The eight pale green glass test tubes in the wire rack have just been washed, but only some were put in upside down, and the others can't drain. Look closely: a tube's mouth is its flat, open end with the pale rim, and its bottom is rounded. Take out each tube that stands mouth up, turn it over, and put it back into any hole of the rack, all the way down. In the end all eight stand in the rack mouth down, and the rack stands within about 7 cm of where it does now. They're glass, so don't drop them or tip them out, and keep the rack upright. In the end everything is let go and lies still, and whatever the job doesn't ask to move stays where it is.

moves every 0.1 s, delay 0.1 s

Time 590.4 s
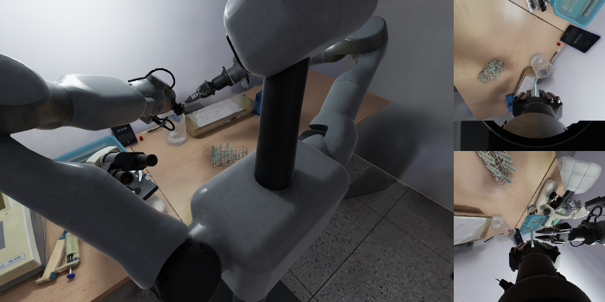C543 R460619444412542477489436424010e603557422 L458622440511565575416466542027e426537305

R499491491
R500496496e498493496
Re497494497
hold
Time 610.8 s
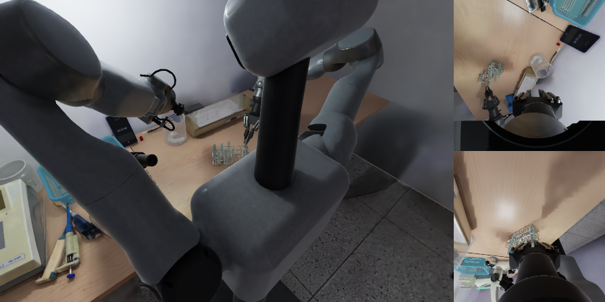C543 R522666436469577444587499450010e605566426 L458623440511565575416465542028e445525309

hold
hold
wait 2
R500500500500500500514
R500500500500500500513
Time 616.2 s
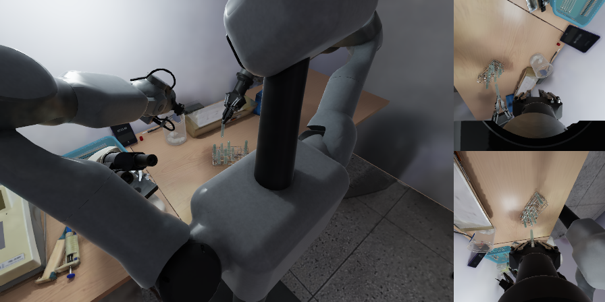C543 R496637434453570446562483423010e596551422 L458623440511565575416465542028e429535306

R475491511490516501491
R476491511490515501491
R477491511490515501491 Le492507498
R476491510490515502491 Le491507498
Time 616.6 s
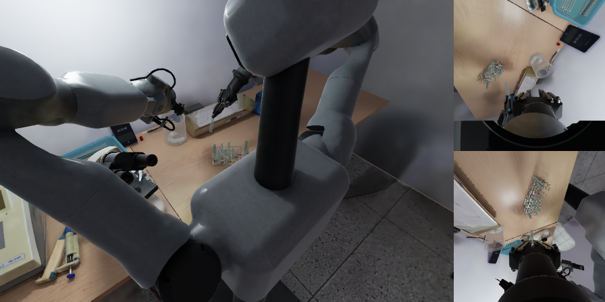C543 R486633439440562449543471414010e595553423 L458622440511565575416465542028e429535305

R477491509490515502491
R477492507490515501491
R477491506490515501491
R478490505490515501491
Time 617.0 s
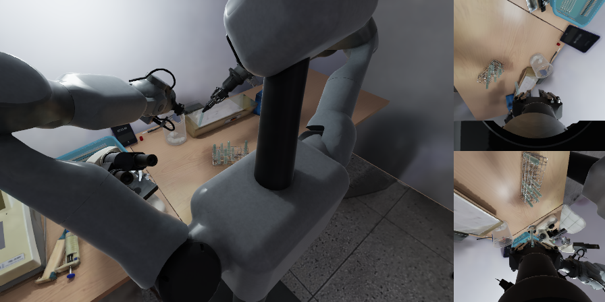C543 R476629443428554456523459412010e596554424 L458623440511565575416465542028e427536305

R479489505490515502491
R479488504490514502491
R481489501490514502491
R481488500490515501491 Le494505499
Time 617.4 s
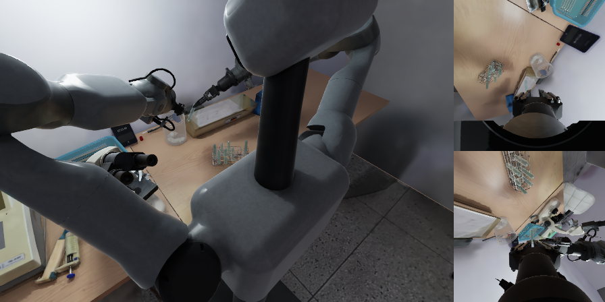C543 R467625446418547467504446416010e598555423 L458623440511565575416465542028e427537305

R484485494491513501491 Le494505499
R486484490492511501491
R492484486496506501491
R497486483
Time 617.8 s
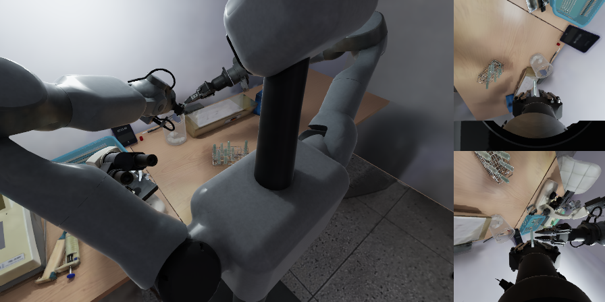C543 R460619444412542477490436424010e601554421 L458623440511565575416465542028e425538305

R499491491
R499497497
hold
hold
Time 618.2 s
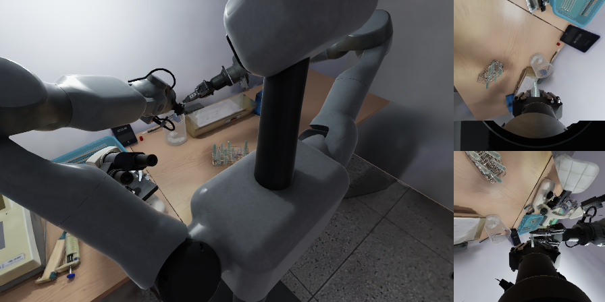C543 R459617440412542477490436424010e602553419 L458622440511565575416465542028e425538305

L499500500500500500472
L500500500500500500472
L500500500500500500484
L500500500500500500491
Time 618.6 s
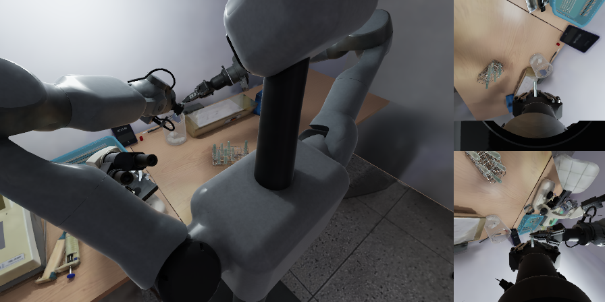C543 R459617440412542477490436424010e602553419 L458622440511565575416465542010e425538305

R500499500500500500519 L500500500500500500491
R500499501500500500519 L500500500500500500491
R504496503500500500516
R506493505500500500505
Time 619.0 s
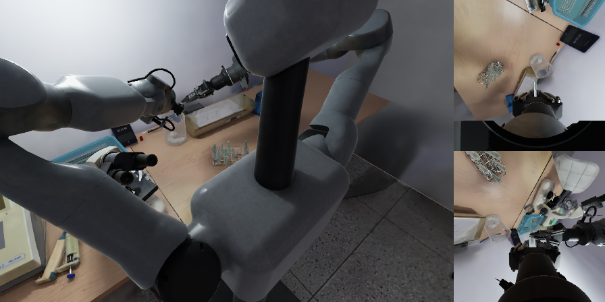C543 R460617441412542477489436424025e602552419 L458622440511565575416465542010e425538305

R504492505
R502496503 L500500500498485482491e488511499
L500500500495471465491e482518499
Re498496498 L502501499494468462491
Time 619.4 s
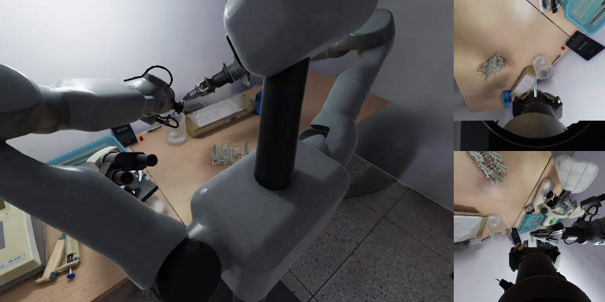C543 R461615442412542477489436424027e603552418 L457622440511564576405483528010e423540305

R500499500e497495498 L502500500495468462491
R499500500 L502499501495468461491
L501500500494468461491
L500498501495468462491
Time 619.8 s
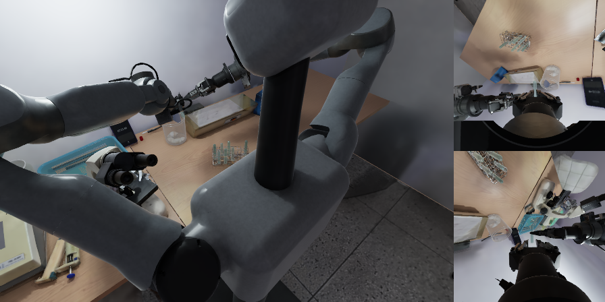C543 R461615442412542477489436424027e603551418 L458623440512565575411541479010e416548305

R499500499 L499498501495467462491
L500499501495467462491
R499501499 L500499502495467462491
R499501499 L499499501494467461491e489520504
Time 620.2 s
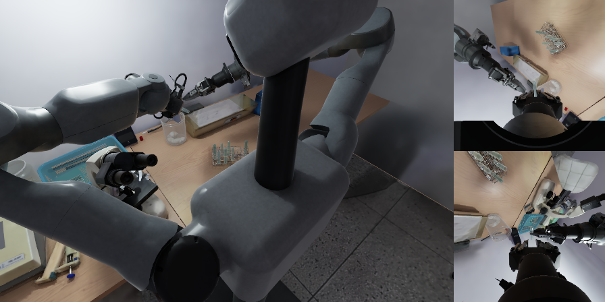C543 R461615442412542477489436424027e602551418 L458623440511564576468575442010e411556306

R499501499 L499499501495467461491e490520503
R499501499 L498497502495467462491
L499500501494467461491
R498502498 L499498502495467461491e498504500
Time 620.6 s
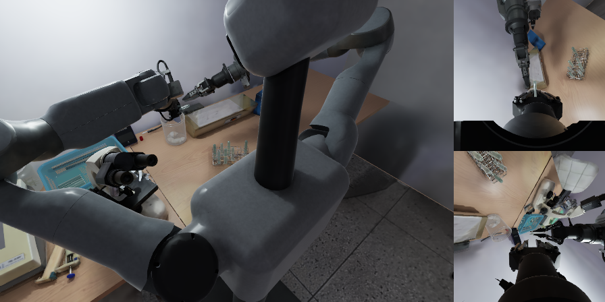C543 R460615442412542477489436424027e602551418 L458623439511564576544565438010e406565308

R497503497 L498499502495467462491
R497505497500500500495 L495499501497479478491
R497506497500500500495 L496501500498491492491e508482497
R497505497 L497500500e511476497
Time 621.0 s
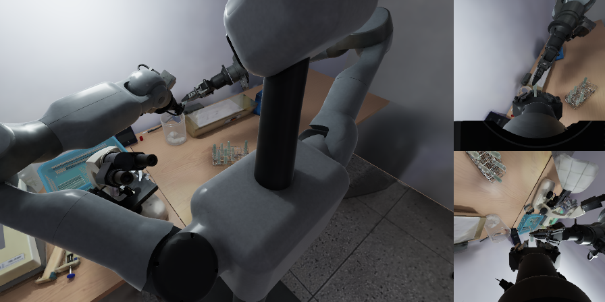C543 R459616441412541477490436424025e601551418 L458623440511564576584535458010e406566308

R498503498500500500476 L497499501
R499501500500501500477
R500501500500501499487 Le507487499
R500501500500500500492 Le507487499
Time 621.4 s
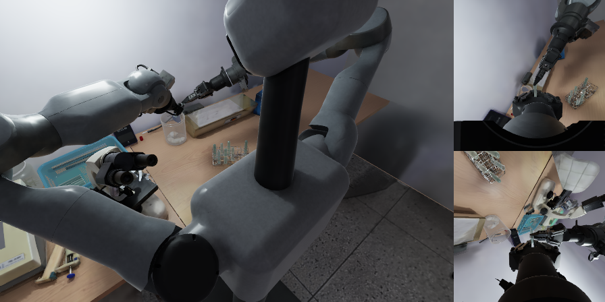C543 R459617440412542477489436424009e601551419 L457623440510564576584535459010e408560307

R500500500500500500491
R500500500500500500491
hold
L501500500500500500519
L501500500500500500519
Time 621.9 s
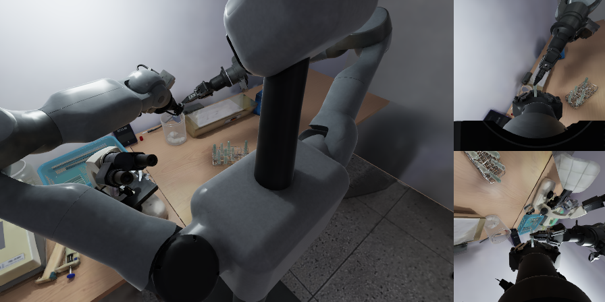C543 R459617440412542477489436424010e601551419 L457623440510564576584535459011e410557307

R501505506 L500500500500500500515e511481498
R502510512 Le515476497
R507513513505492499491 L497500499
R511513510511483498491
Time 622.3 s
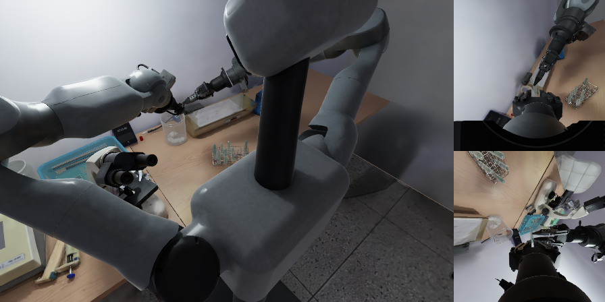C543 R460620442413542475491437423010e600552420 L458623440510564576584535459027e413552306

R516512508512482497491 Le515479498
R519511503512483496491 Le519474498
R522509499512482497491 L498499500
R524507496513482497491
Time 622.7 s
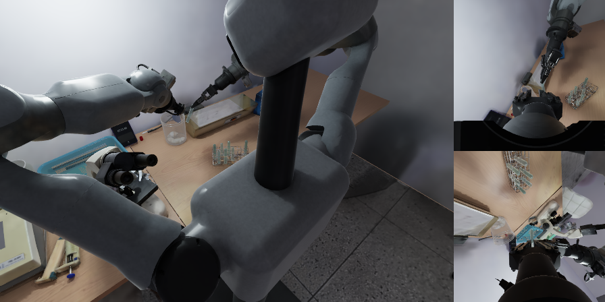C543 R468625442424551461512451413010e594552423 L458623440510564576584535459027e417547306

R526508494513482497491 L500500500503515517500
R527507492512482497491 L500500500505529534500e530467500
R528507492512482497491 L500500498505533539500e534465501
R529506491513482497491 L498501497505533539500
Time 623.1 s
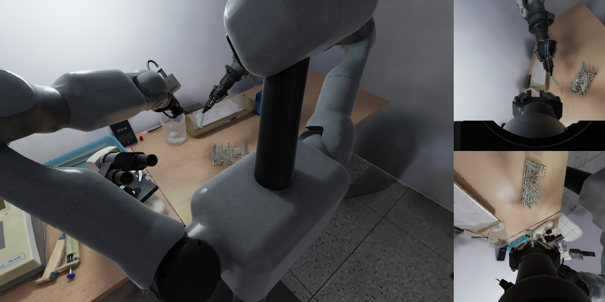C543 R479628439438562452535467412010e592550422 L458622441511563577554561442027e422542307

R529506490513482497491 L498502497504532539500
R530506488512481497491e504495493 L499503496504532539500
R530507486512481497491e505494492 L498502496504532539500e521484500
R529506486512481498491 L496503495504532539500e517488499
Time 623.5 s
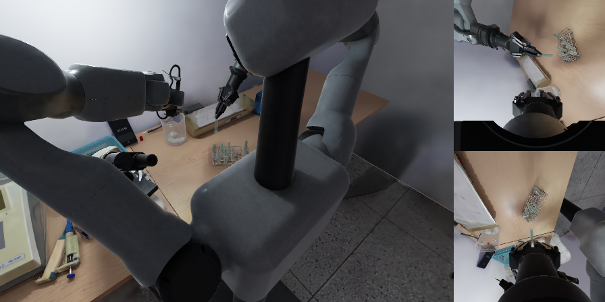C543 R492632434456574450557480420010e592547420 L458622441511563577479577440027e433533308

R530507485512481497491 L498503495504532539500
R531508485512481497491 L497504495504532540500
R530509485512481497491 L496505494503531540500e513492500
R530510485512482497491e505485481 L493505494503531540500e505496498
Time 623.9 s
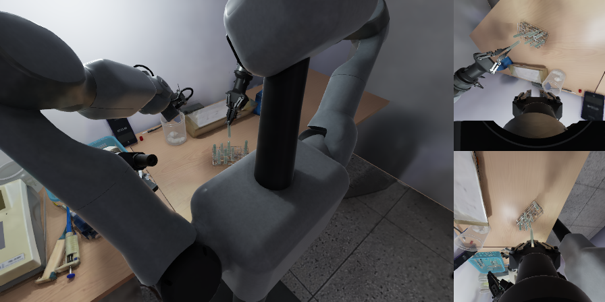C543 R505636429473584454577491437010e595544415 L459621442512562577416548475027e439528308

R528513485512482497491e503483480 L494504495503531538500
R527515487513482496491 L492505495503530539500
R519516490507489498491 L490503496504530540500e510494499
R511515493502497500491 L488502496505529541500e504497498
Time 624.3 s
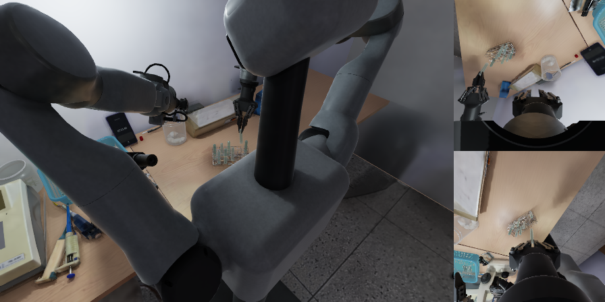C543 R516642424487592464590496457010e597539409 L461622441514563576404492525027e443526309

R505510497 L488501497503515522500
R502503499e498498499 L489502497499501506500
L488502497498497502500
L488501497498497502500
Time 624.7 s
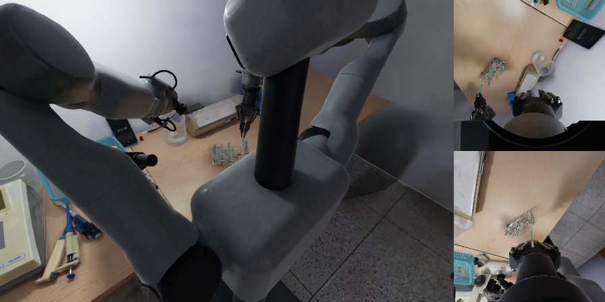C543 R518645422487592464591497459010e599539408 L461622441514563576417466544027e443526309

L489501497498497502500
L488501498499497502500
L492501499
L495501499
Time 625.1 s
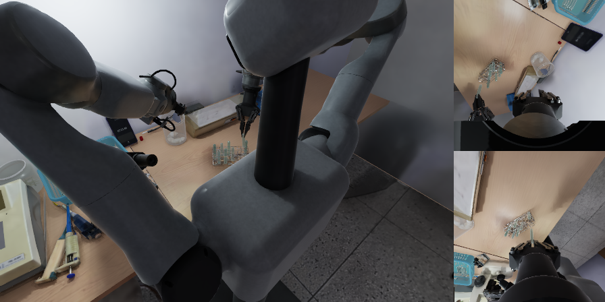C543 R518645423487592464591497458010e598539408 L459622440512564576416466543027e443526309

L498500499
hold
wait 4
R500506499498500500491
R501512499496500500491
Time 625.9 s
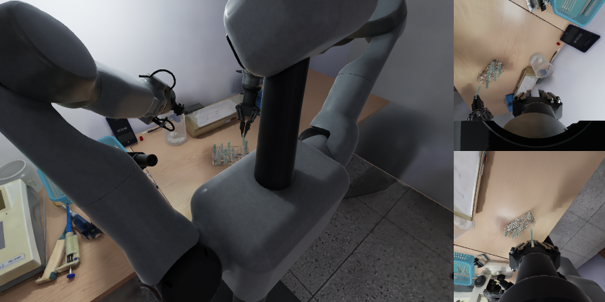C543 R518645423487592464591497459010e598539408 L458622440511564576416465542027e444526309

R503519500497500500491
R503520501
R502513498
R502511498
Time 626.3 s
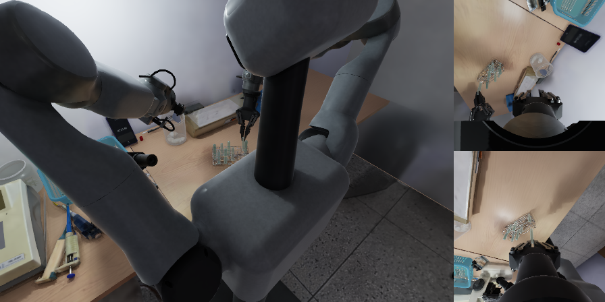C543 R518651423487592462591496459010e597541411 L458622440511564576416466542027e444526309

R502511500
R502509499
R501507498
R501507498e503508507
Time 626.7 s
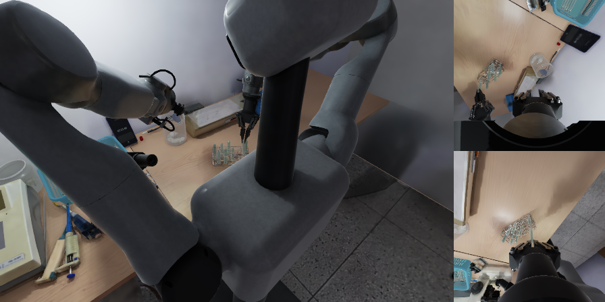C543 R518654424487592462591496459010e597542413 L458622440511564576416466542027e444526309

R500506496e504509507
R498504495
R498504495
R498504495
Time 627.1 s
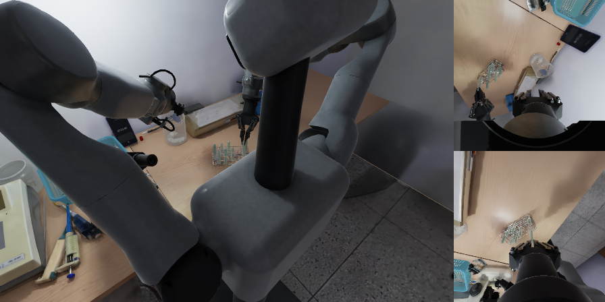C543 R518656423487592462591496458010e598544414 L458622440511564576416466542027e444526309

R499505496498500501491
R500505498497499502491
R500504500
R501503500
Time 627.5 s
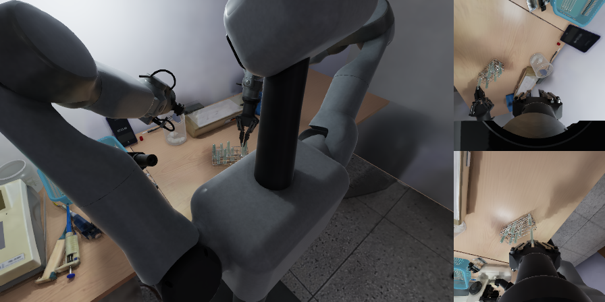C543 R518657422485590460591497459010e598545415 L458622440511564576416466542027e444526309

R501502499
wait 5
R501504500498500501491
R501507501496500503491
R502510502496501503491
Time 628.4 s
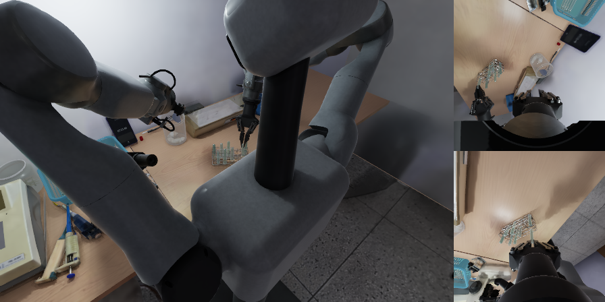C543 R518659422484589458592497460010e599547416 L458622440511564576416466542027e444526309

R502511502496501502491
R501511502497501502491e508517509
R500510502498501502491e509517508
R499508500498500503491
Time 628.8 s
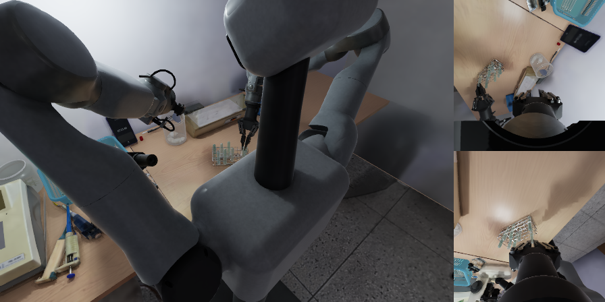C543 R519663423481587454591498459010e601552420 L458622440511564576416466542027e444526309

R499504501
R499504501
R500506502499500500491
R500507501
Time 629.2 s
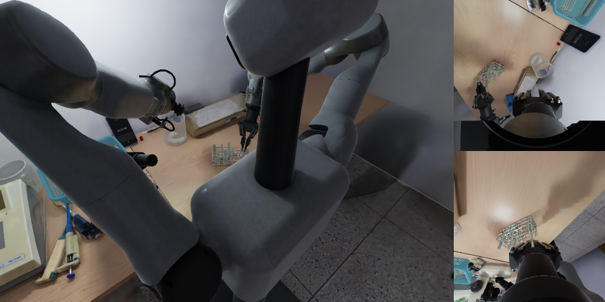C543 R519666423480586453591499459010e602555421 L458622440511564576416466542027e444526309

R499506501499500501491e505511504
R499502501e507510503
hold
hold
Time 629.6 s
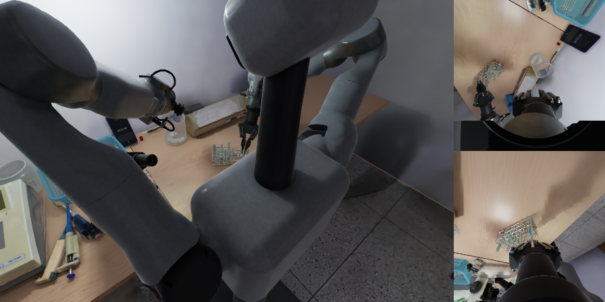C543 R519668423479585451591499460010e603558423 L458622440511564576416466542027e444526309

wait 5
R499500500500500500514
R499500500500500500513
R500492500500500500511
R500484500
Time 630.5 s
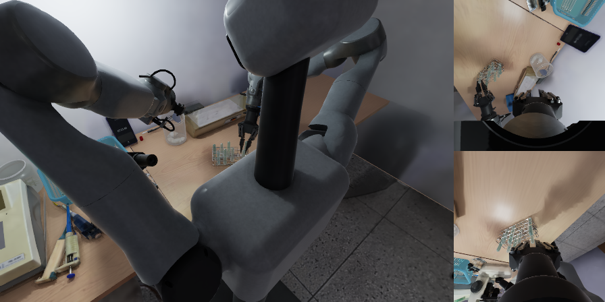C543 R519667423479585451591499460020e603558422 L458622440511564576416466542027e444526309

R498475501
R497471501
R485476502505507497500
R475482501509514494500
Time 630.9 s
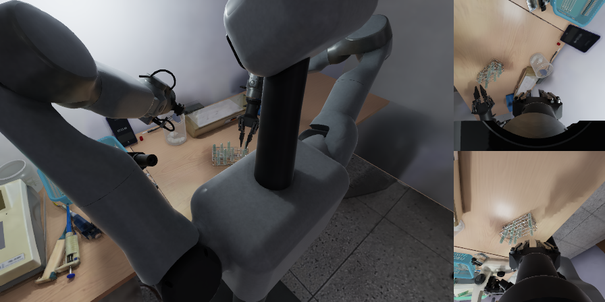C543 R517658423479585452590498457022e604555419 L458622440511564576416466542027e444526309

R471489497509514493500
R470495497509514492500
R471500497509514492500
R472503496509514492500
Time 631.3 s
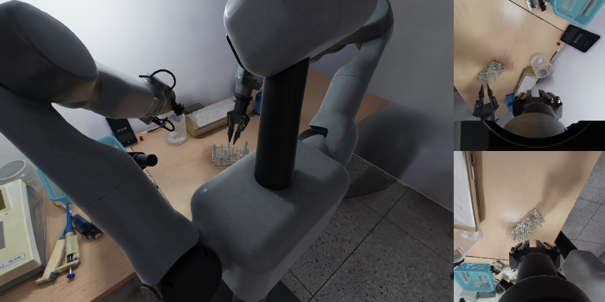C543 R505654423478592468577497436022e596544415 L458622440511564576416466542027e444526309

R475506496509514491500
R477509495509513491500
R483512496508511493500
R490513496506510494500
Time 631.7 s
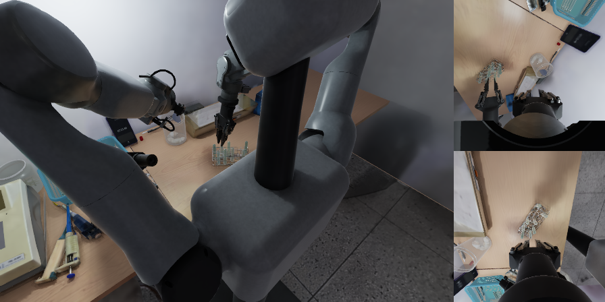C543 R494656423482597485560498420022e583536412 L458622440511564576416466542027e444526309

R497509497503505496500
R500504497e489493495
Re494495495
hold
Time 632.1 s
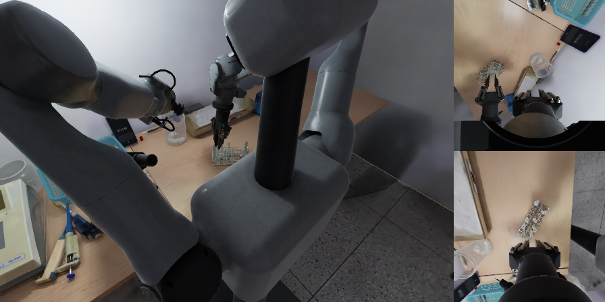C543 R492658422486598490555499416022e577533411 L458622440511564576416466542027e444526309

hold
hold
R500509501
R499517502
R501520500
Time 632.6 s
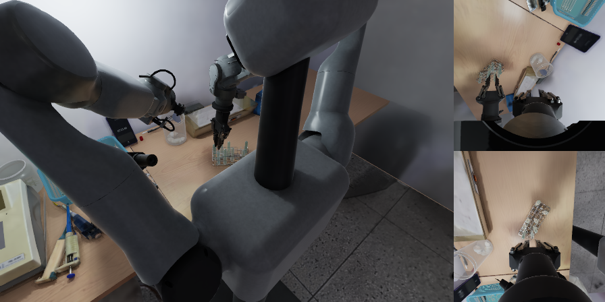C543 R492660423485598491555500416022e575533411 L458622440511564576416466542027e444526309

R502519498e489501504
R501515498e490500501
R503512499
R501507499500500500479
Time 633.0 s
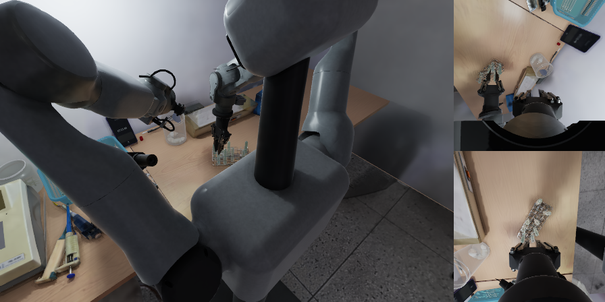C543 R492667423486598490555500416022e572534413 L458622440511564576416466542027e444526309

R501504499500500500479
R501502499500500500487
R500502500500500500491
R500501500500500500491
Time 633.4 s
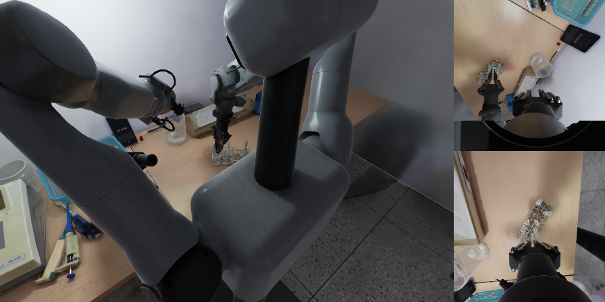C543 R492668423486599491555500416010e571534413 L458622440511564576416466542027e443526308

R501501500500500500491
R501501500
R500501499
R500497499
R501492500
R501485500 Le481510496
R499481501 Le476513495
R498479502
R498479502
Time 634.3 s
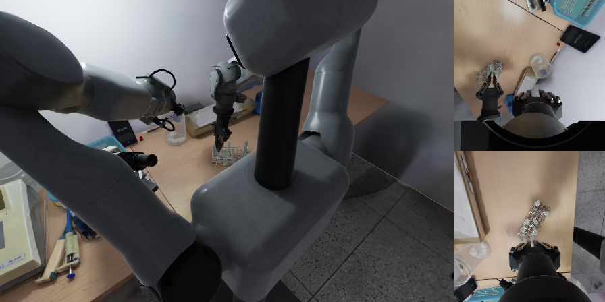C543 R493663422486599490555499416010e573532411 L458623440511564576416466542027e439528307

R498479502e501489485 Le482511496
R498479501e500489484 Le478513495
R496474506500501500491
R492469509499502502491
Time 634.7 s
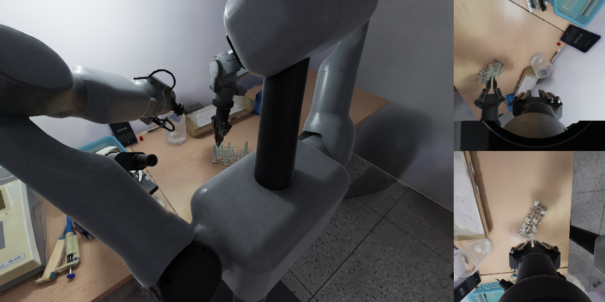C543 R493655422486598489555499416010e575529406 L458623440512564576416466542027e435531307

R487471514495507506491
R485475515490512508491 Le483511497
R486480517489514509491 Le483512497
R486483516489513509491
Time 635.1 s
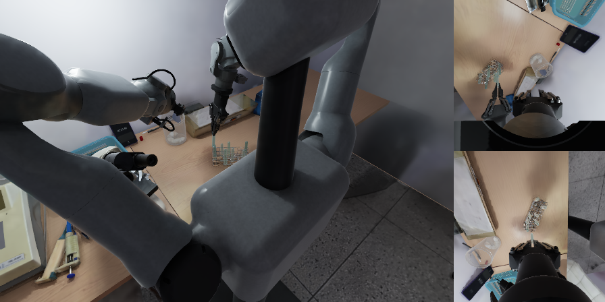C543 R488644427477596482545495411010e578530407 L458623440511564576416465542027e432532306

R486485515488513509491
R485486516488513510491
R486488515488513510491e510511510 L499500500501506508500
R486488514488514509491e508510508 L499500500502512515500e496503499
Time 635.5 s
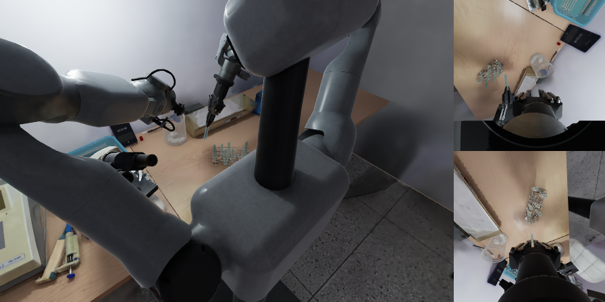C543 R481638432460587473529484406010e584536412 L458622440511564576418463543027e431533306

R487489516489513508491 L499500500502515517500e498502500
R487489515489513509491 L499499501502515517500
R486489514489513509491 L497499501502507510500
R487489512488513509491 L499499501
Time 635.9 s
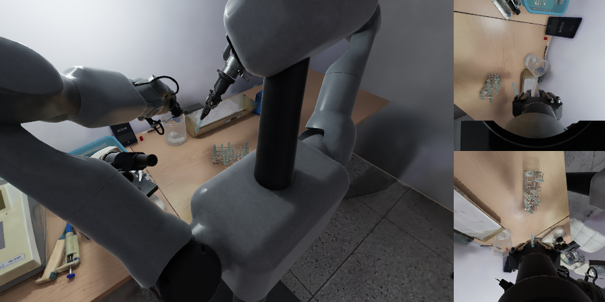C543 R475634437444576468514471405010e588541416 L458623440511565575438445557027e431533306

R487489512488513509491 Le490507498
R487490512488513509491e509510505 Le488508498
R487489510489513509491e509508504
R489490509489512508491
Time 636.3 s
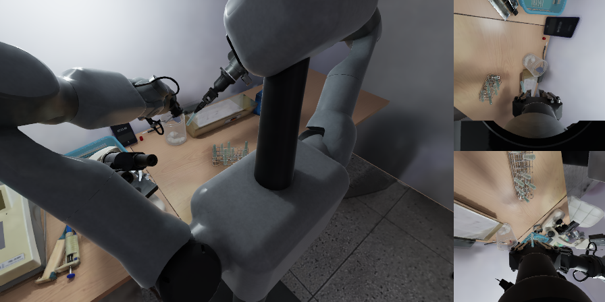C543 R469629442429563469501456410010e592546419 L458623440511565576439444556027e430534306

R489488504488512509491
R488487504489513510491
R490484497490511509491 Le490507498
R491481492490510508491 Le490508498
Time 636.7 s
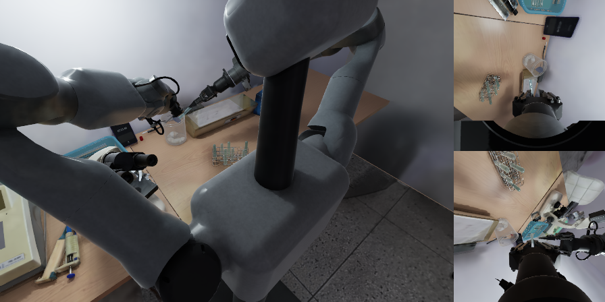C543 R463625444416548474491442419010e597550420 L458623440511564576439444556027e430534306

R494481487494505505491
R497484483
R498488490e509503496
R500494496e506504499
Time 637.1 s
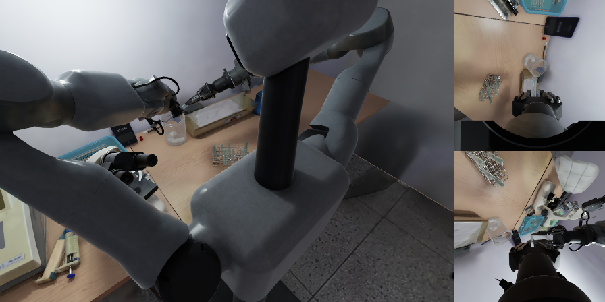C543 R461619440412542477489435425010e602551418 L458623440511564576439444556027e428536305

R499495499
R499497499
R500497499
R499496499
R499497499
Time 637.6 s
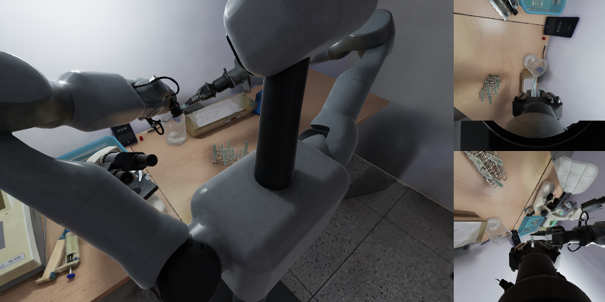C543 R461619439412542477489435424010e603552418 L458623440511564576439444556027e427536305

hold
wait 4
R500500500 L500500500500500500494
R499499501 L500500500500500500494
L500500500500500500474
